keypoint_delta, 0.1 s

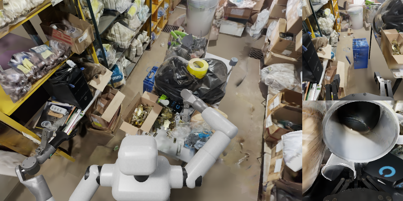R 293 1124 675, 16 95 26, -98 12 16, 5. L -457 917 403, 39 25 89, 92 1 -40, 72. Camera 1199, 1 84 55, 100 -2 0

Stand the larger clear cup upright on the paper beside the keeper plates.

R495500497494501499503499498
